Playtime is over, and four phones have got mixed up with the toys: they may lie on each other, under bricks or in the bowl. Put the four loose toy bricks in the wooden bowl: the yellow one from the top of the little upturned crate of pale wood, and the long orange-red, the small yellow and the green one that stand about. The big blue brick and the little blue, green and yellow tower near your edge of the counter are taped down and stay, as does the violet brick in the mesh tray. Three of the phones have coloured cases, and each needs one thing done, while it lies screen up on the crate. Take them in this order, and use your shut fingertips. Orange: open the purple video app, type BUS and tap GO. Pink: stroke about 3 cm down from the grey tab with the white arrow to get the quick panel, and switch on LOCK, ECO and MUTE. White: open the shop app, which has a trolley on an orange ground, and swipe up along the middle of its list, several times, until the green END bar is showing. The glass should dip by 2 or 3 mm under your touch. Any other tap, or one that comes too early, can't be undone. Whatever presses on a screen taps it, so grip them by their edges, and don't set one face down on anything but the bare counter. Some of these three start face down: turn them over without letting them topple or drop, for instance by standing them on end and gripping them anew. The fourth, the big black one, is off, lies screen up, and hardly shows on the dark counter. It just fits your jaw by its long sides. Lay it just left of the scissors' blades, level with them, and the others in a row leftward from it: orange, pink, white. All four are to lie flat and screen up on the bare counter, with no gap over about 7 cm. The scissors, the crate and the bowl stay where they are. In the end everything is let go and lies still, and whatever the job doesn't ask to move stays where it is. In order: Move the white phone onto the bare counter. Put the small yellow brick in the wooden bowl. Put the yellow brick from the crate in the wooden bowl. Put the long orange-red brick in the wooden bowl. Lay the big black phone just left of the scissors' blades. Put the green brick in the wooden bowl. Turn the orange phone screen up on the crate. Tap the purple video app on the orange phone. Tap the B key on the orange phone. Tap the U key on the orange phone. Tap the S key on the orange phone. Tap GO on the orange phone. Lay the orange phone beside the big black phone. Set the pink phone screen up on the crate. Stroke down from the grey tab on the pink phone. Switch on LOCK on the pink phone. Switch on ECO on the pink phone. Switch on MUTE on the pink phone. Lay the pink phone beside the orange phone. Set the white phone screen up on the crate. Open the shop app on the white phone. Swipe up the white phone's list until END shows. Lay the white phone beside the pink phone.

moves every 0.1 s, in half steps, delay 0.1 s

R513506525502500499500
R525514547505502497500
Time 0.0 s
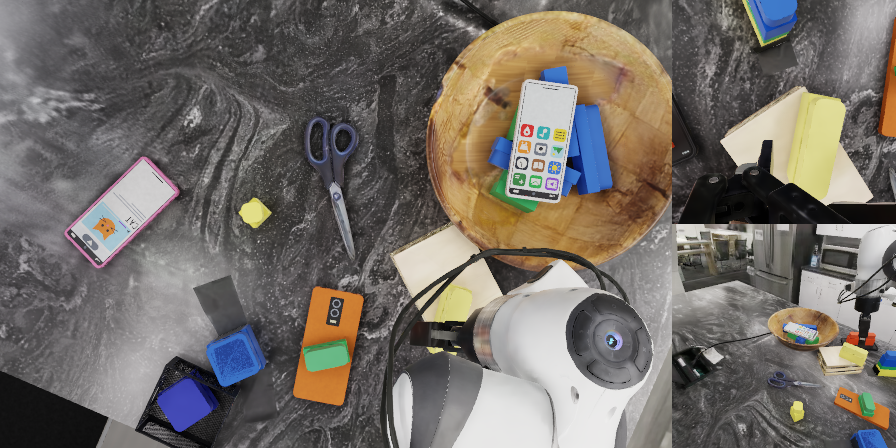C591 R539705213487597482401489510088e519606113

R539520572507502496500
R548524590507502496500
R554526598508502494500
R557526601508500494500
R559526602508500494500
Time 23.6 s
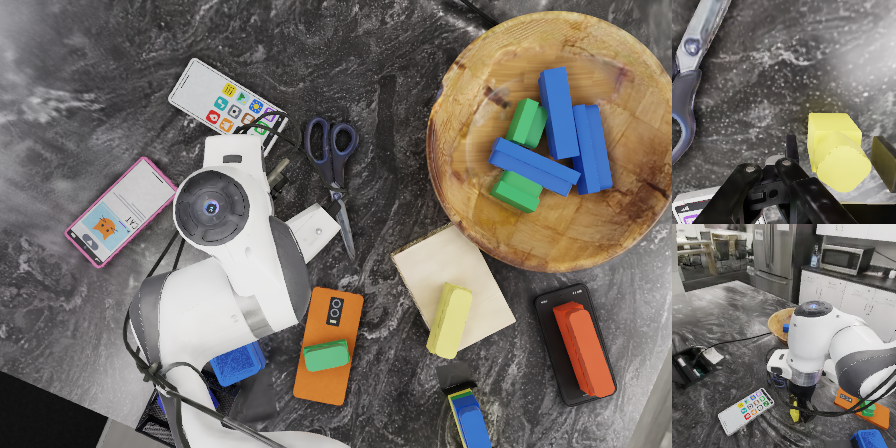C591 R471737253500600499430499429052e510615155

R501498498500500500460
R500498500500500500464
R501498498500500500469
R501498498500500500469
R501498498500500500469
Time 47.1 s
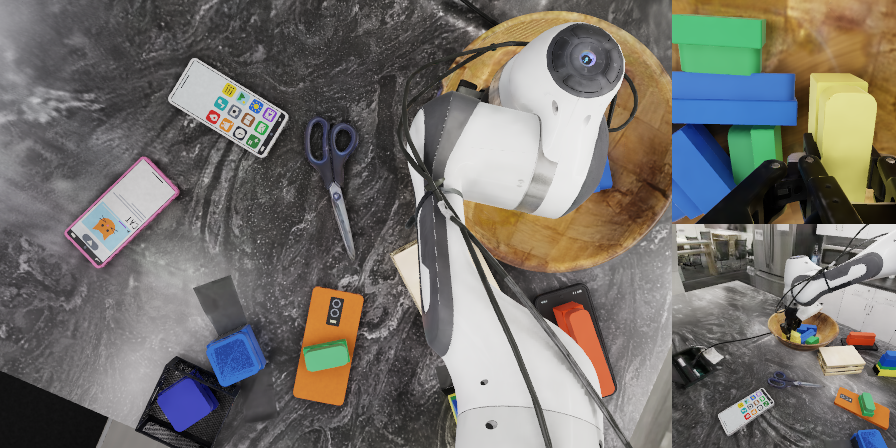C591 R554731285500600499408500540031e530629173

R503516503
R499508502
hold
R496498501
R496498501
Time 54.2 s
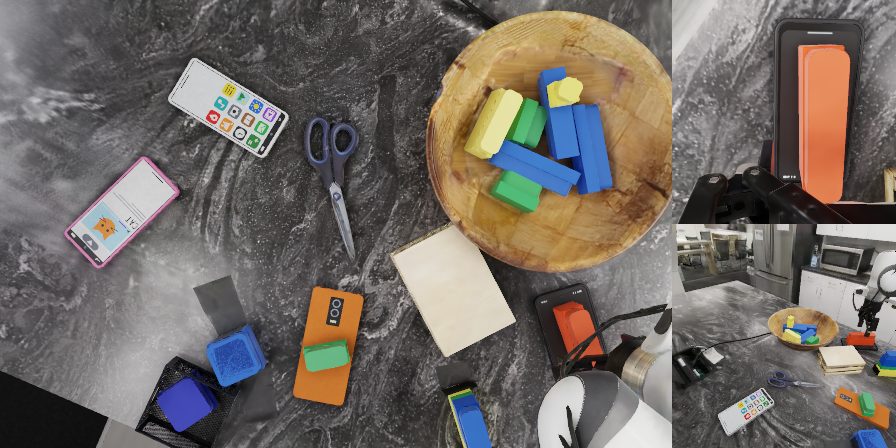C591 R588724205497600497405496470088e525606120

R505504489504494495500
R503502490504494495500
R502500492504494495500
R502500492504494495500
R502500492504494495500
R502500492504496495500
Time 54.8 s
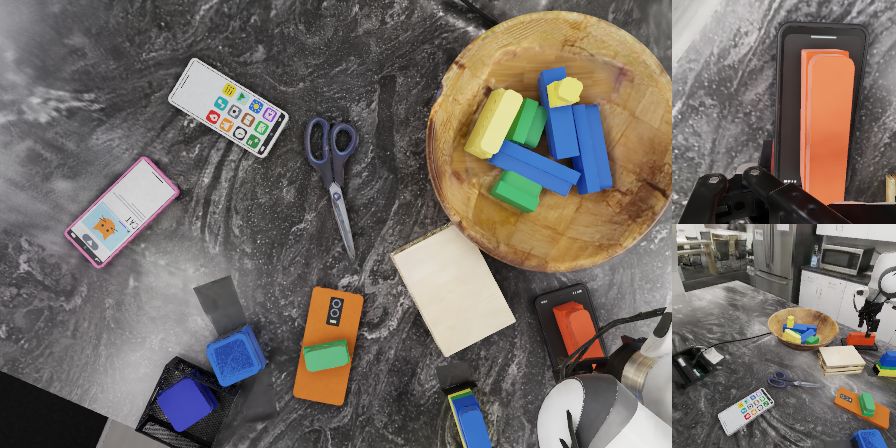C591 R588725205498600498405497468088e525606120

R502500494
R501500496
hold
hold
hold
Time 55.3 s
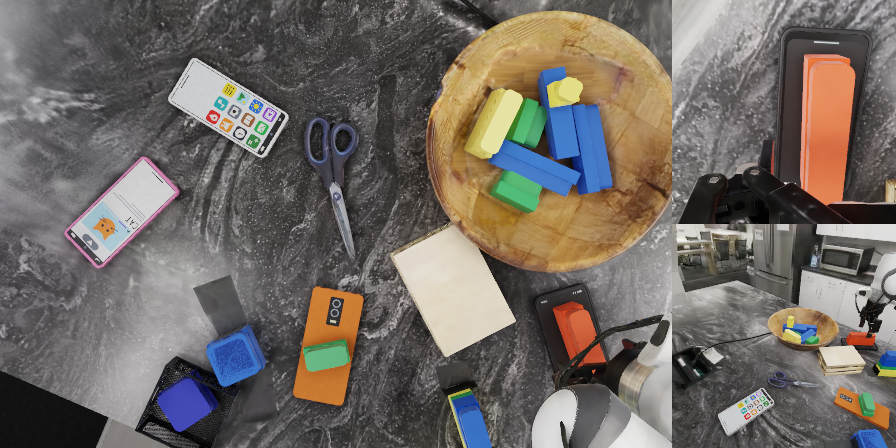C591 R588725204499600500406499467088e524606118

hold
hold
R501514504500500500482
R500524506500502500482
R502532509500502500484
R502534509498502501495
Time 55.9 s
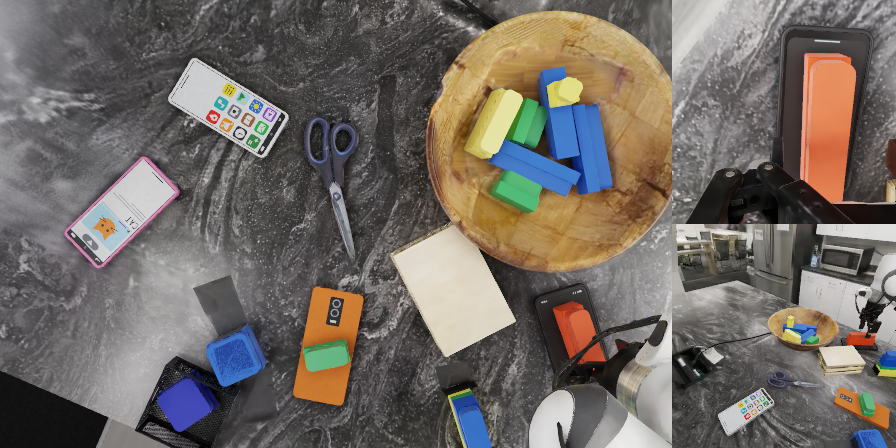C591 R588726204500600500406500467072e524606118

R502532509
R502532509
R502530509
R502530509
R502528509
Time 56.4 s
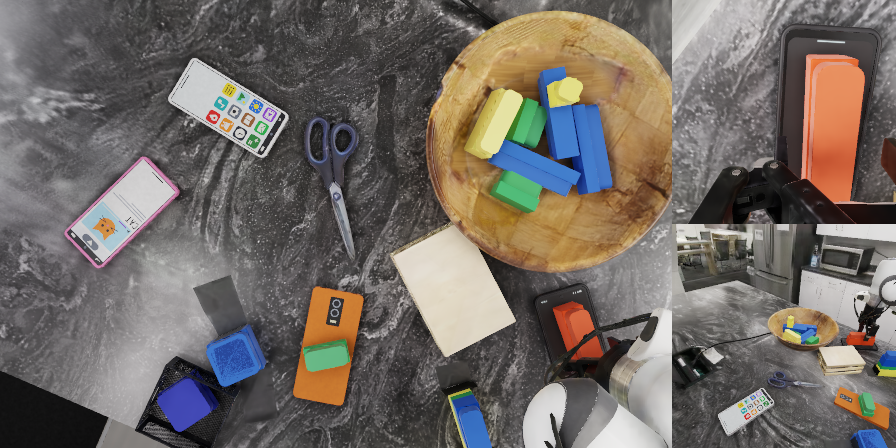C591 R588730204500600499406500466070e525606120

R502522509
R500518508
R500512508
R500510508
R500510508
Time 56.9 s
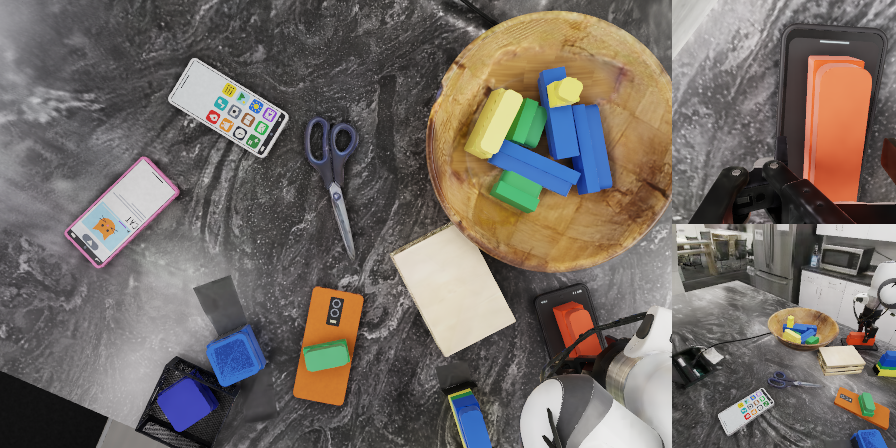C591 R589732204500600499406500466070e526606122

R500510508
R500508508
R500506508
R500502508
R500498506
R500496506
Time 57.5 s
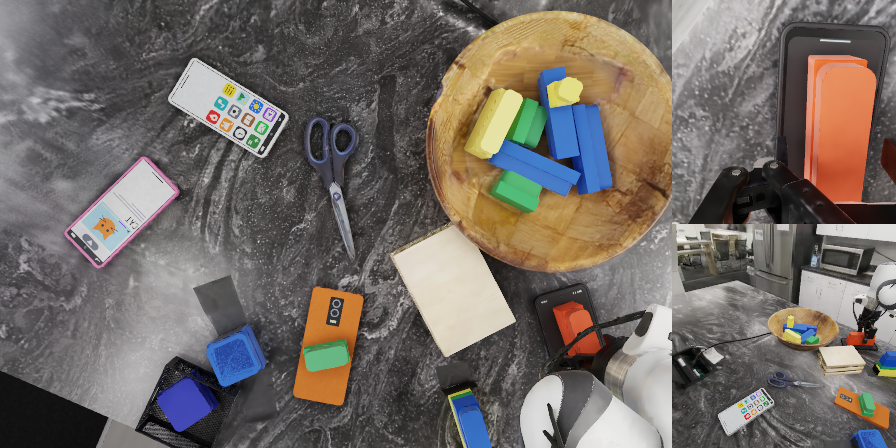C591 R589733204500600499405499467070e527606123

R499496504
hold
hold
hold
hold
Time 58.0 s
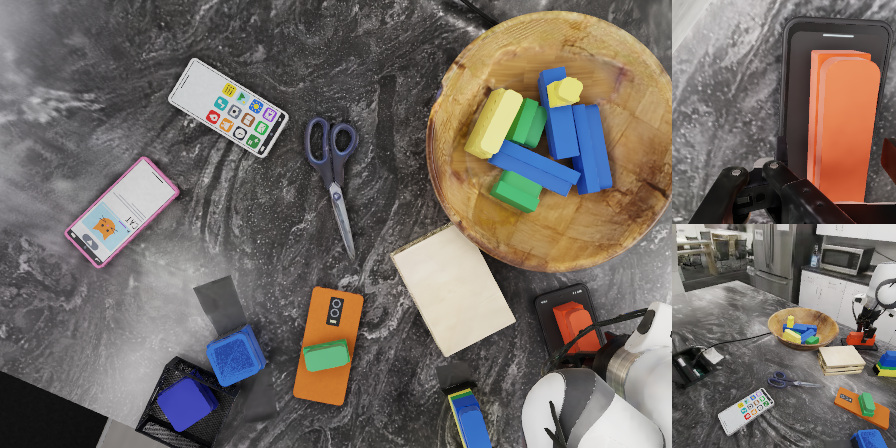C591 R589733205500600499405500468070e527606124

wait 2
R499500498500500500460
R499500498500500500460
R499500498500500500460
R499500498500500500460
R499500496500500500460
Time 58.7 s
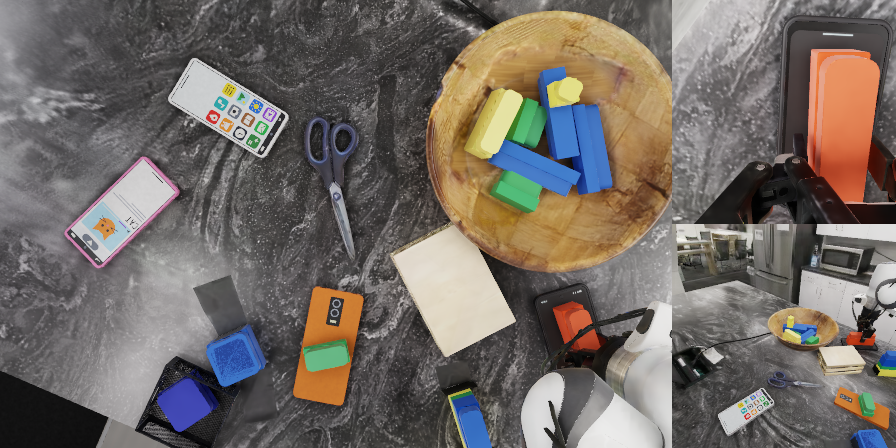C591 R589733205500600499405500467042e527606124

R499500496500500500464
R499500498500500500468
R499500498500500500469
R499500498500500500469
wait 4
R499476498
R500450500
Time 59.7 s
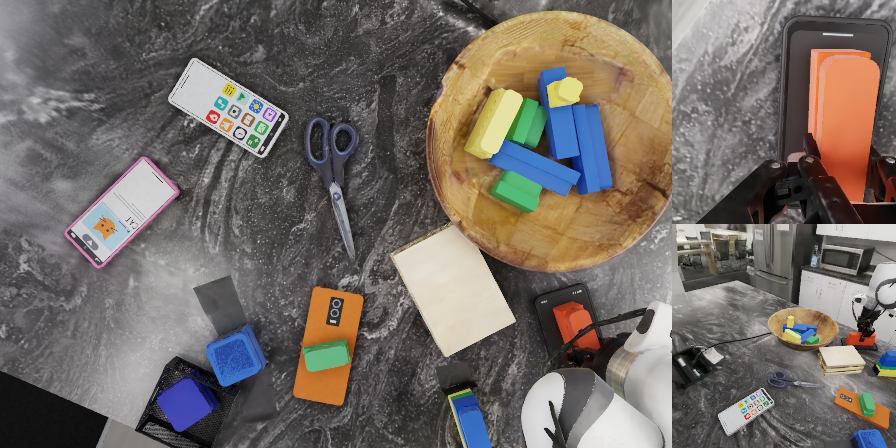C591 R589733205500600499405499467031e527606123

R502416515
R505386533501502498490
R505368558501504498490
R504364576501506496490
R506398592501508498490
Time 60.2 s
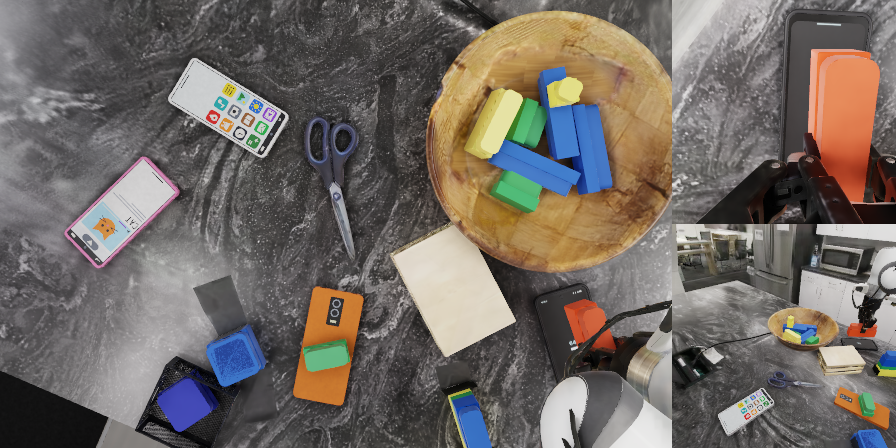C591 R588718209498600499405498468031e525606120

R505432602499508498490
R507464607498510499490
R510488585496508499490
R513500588496508501490
R513500594496508501490
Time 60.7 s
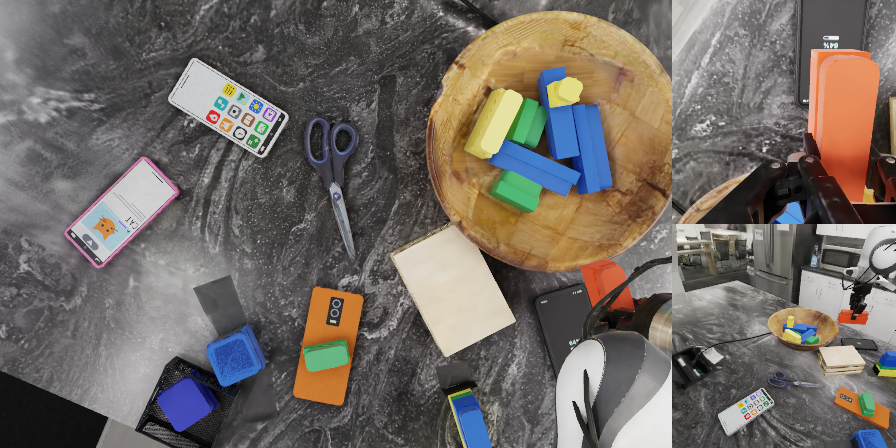C591 R588706223500600501404500471031e526606125

R514496607498510501490
R511496589498508499490
R511496593498508499490
R510496597498508501490
R511494608499510502490
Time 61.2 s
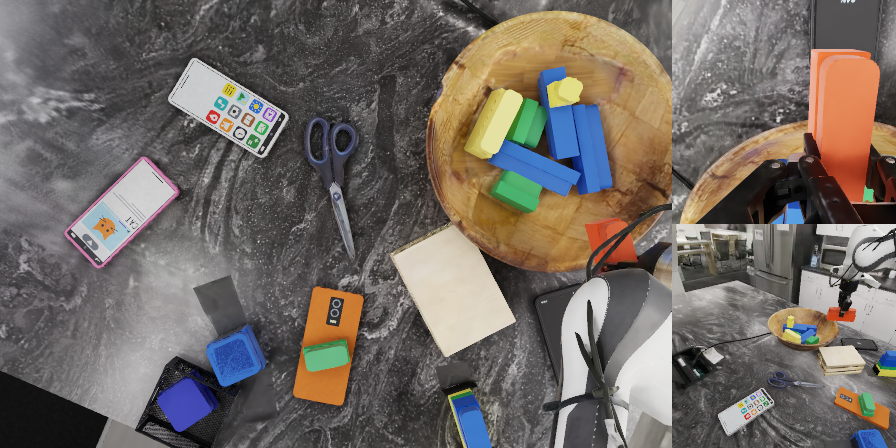C591 R589706237500600500403500474031e530609136

R511496589499508502490
R511498593498508499490
R510498599498510499490
R508496611498510499490
R508498590499508502490
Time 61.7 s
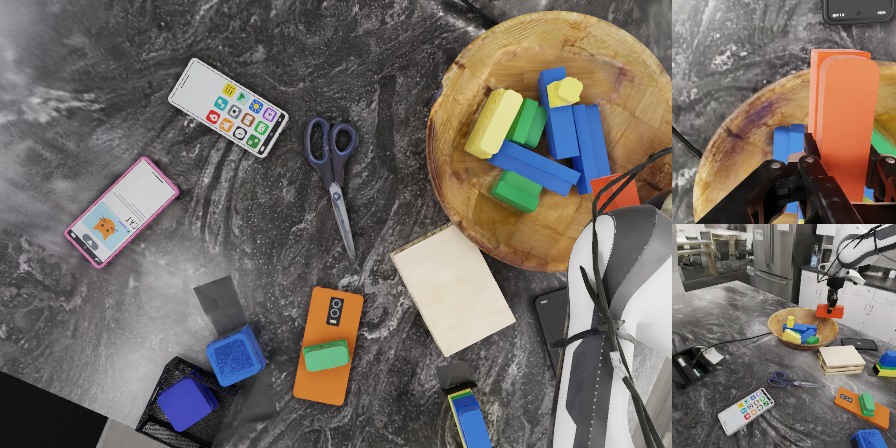C591 R589705252500600500403500478031e533613148

R509500595499508502490
R512500598499510502490
R512498610500510500490
R510500591500508500490
R510532572500506500490
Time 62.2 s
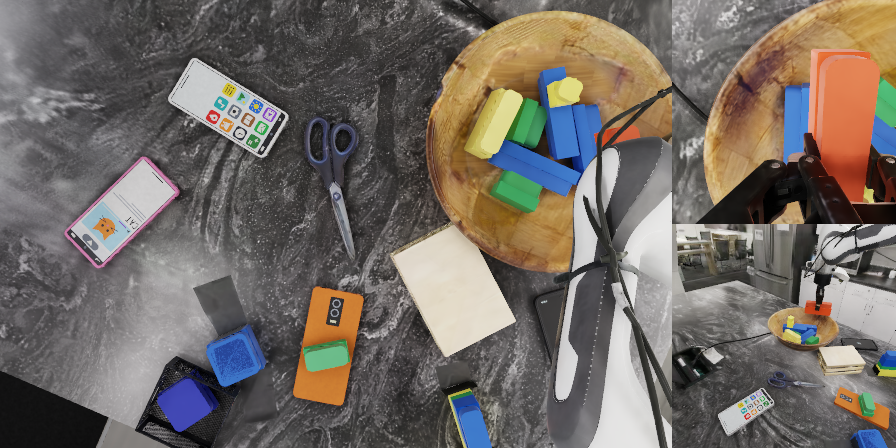C591 R590704266500600500402500481031e536619159

R509562553
R507568538
R509572532
R508568530
R507560525504504499490
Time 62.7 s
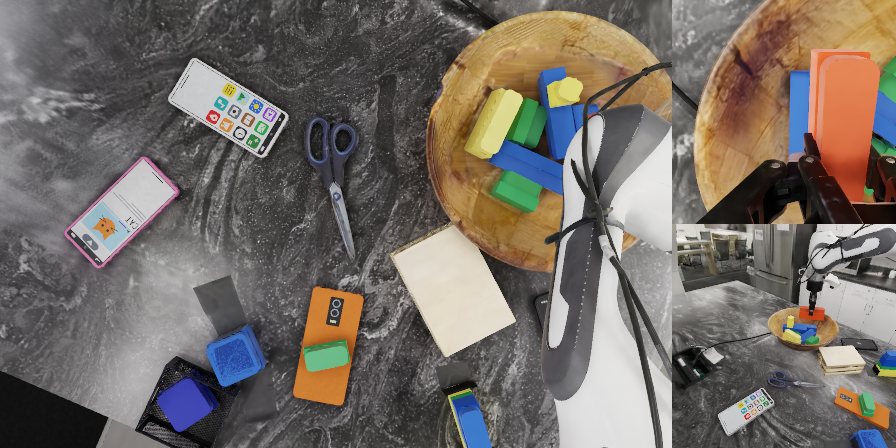C591 R590714272500600497402499482031e538625166

R504554520504504501490
R503546518504504501490
R501538517506504500490
R501526517506504500490
R502524515506504500490
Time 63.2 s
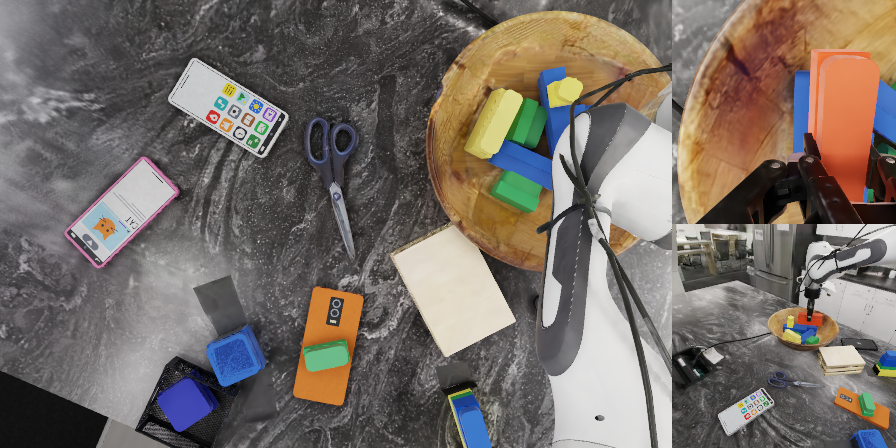C591 R591722273500600497402499482031e539628169

R502522515506504500490
R502524515506504500490
R502526515504504499490
R500526513504504499490
R502522515504504499490
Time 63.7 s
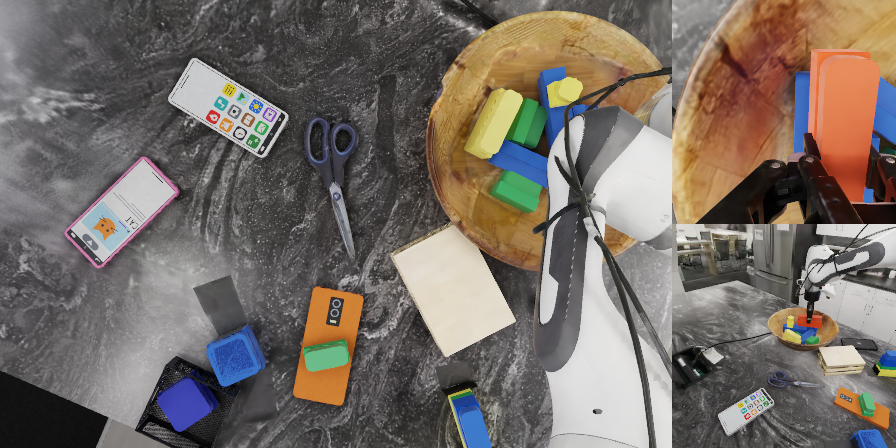C591 R591725273500600497402499482031e539628170

R502516515506504500490
R502510515506504500490
R502508515506504500490
R500508513504504499490
R500508513504504501490
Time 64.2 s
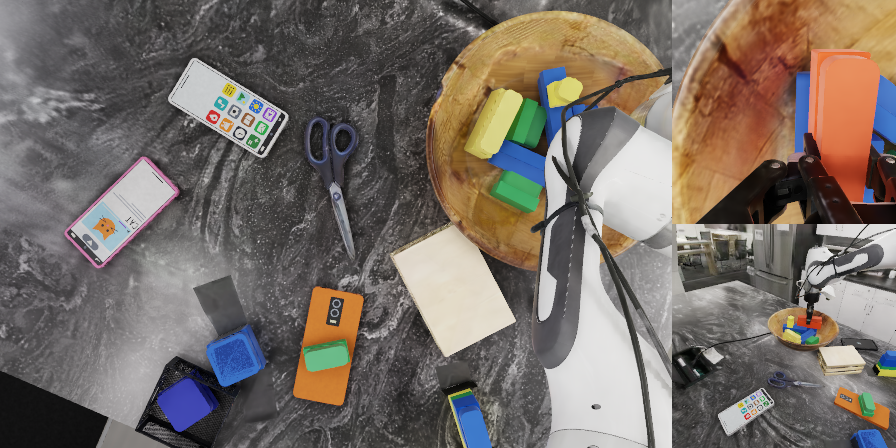C591 R591726273500600497402499482031e539628170

R501508511
R502506507
R505504506
R503502503
R503504503
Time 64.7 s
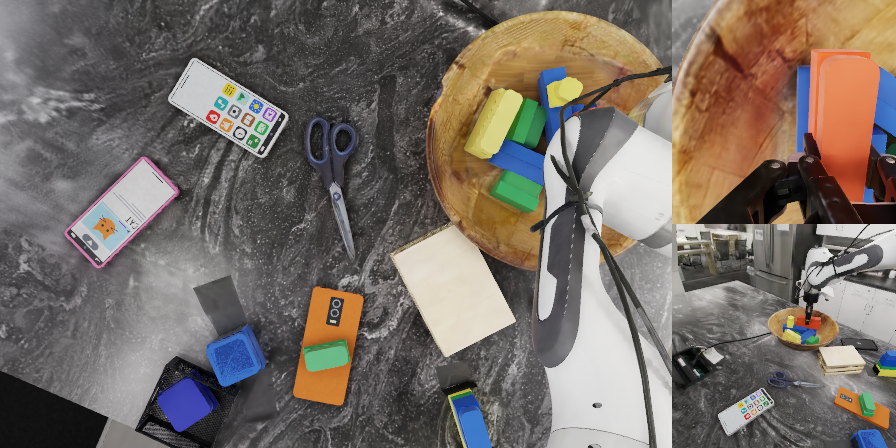C591 R591727274499600499401499484031e539629170

R501504502
hold
hold
hold
hold
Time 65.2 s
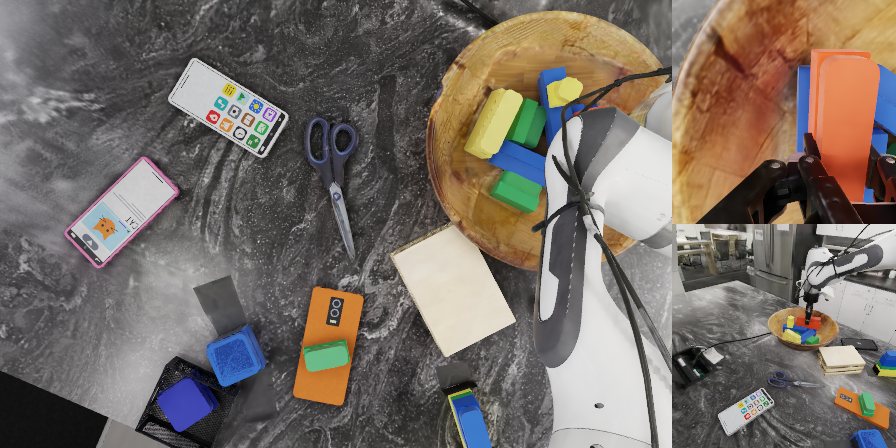C591 R591727274499600499401499484031e540629170

R502502501500500500515
R502502501500500500515
R500502500500500500515
R500500500500500500509
R499494502
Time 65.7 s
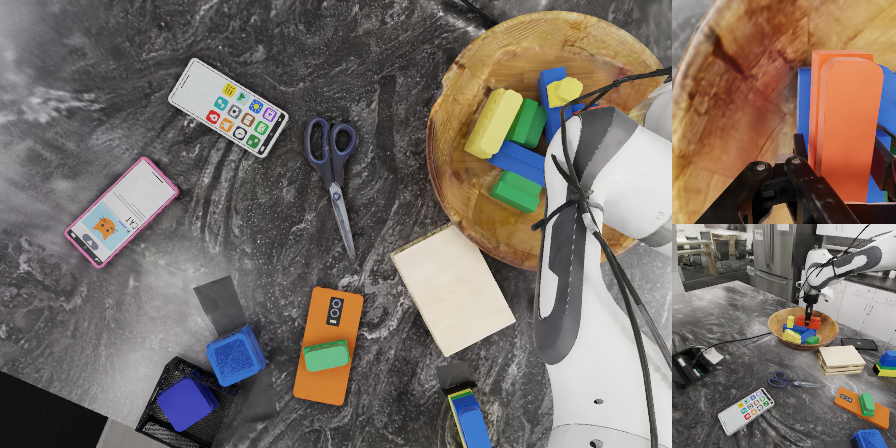C591 R591728274499600499401499484046e540629171

R499488502
R500488500
R499492498
R497496495
R498496493
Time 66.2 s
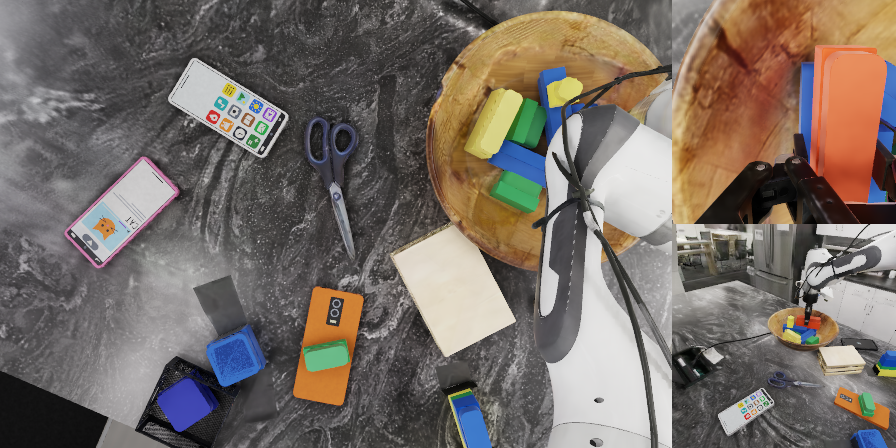C591 R591728275499600500401499484046e540629170

R498496493
R498474493
R498450493
R496428484500498500540
R497414476498498499540
R496434444498498499540
R496460417498496499530
R497484401496494499520
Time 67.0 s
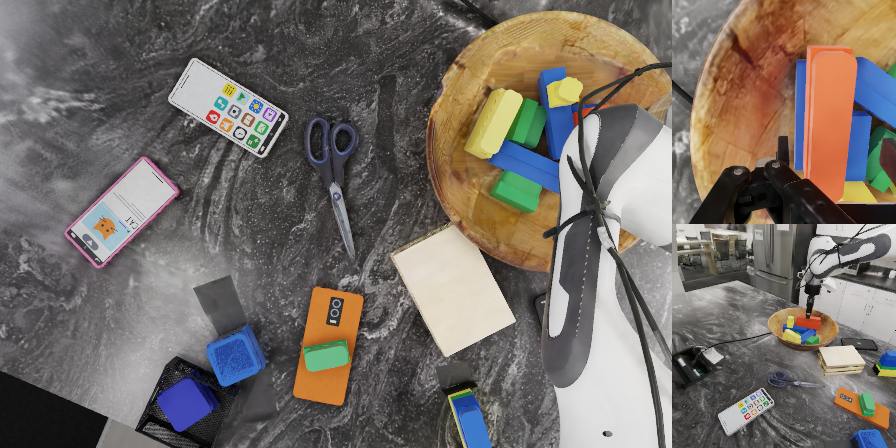C591 R591716274499600501401499484073e539625166

R495500386496492499510
R494504381499490498500
R495504379499490496500
R494504377499490496500
R495504377500490494500
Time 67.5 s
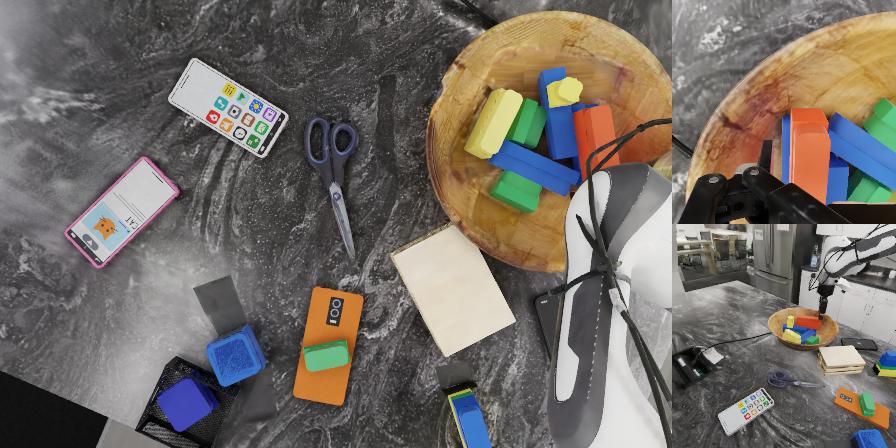C591 R590715257497600499402497483088e536617155

R495504377500490494500
R495510377502488494500
R495516379502488494500
R496518382502488494500
R497530386502490492500
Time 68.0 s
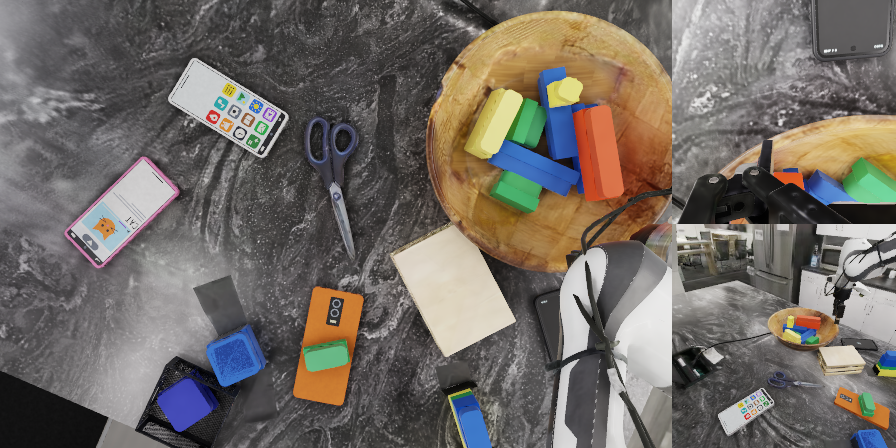C591 R589717238496600499402496480088e532611142

R495538392502490492500
R496546396500490494500
R495554400500488494500
R497558405502488494500
R500560412502490494500
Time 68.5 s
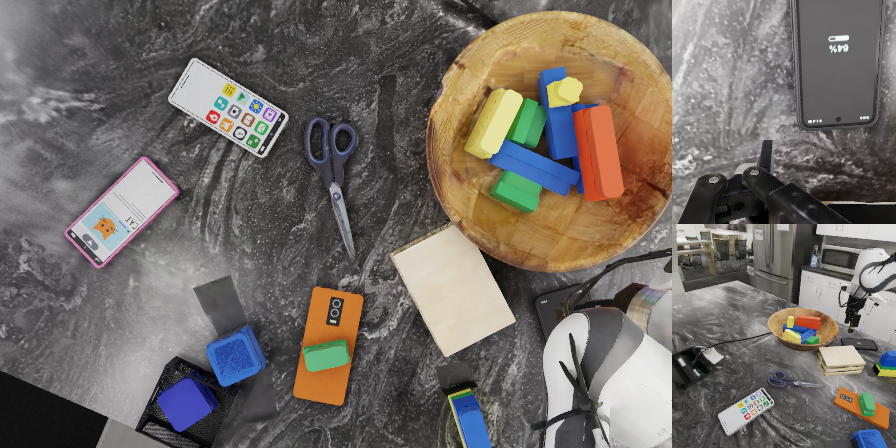C591 R588725221497600499403497478088e529608132

R500542431502490494500
R501536442502490494500
R501530450502490494500
R502530452502492494500
R503528457502492494500
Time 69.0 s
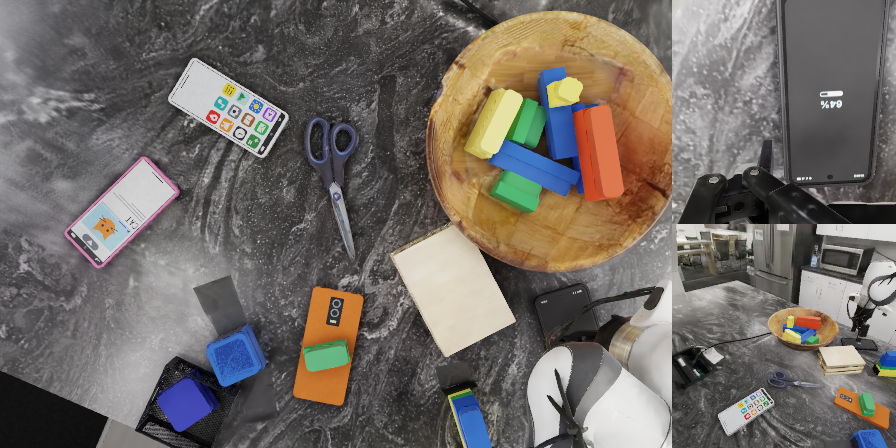C591 R588733211497600499403497476088e529607129

R503524461500492494500
R505520470500492494500
R505518476502492494500
R506518481502492494500
R507518483502492494500
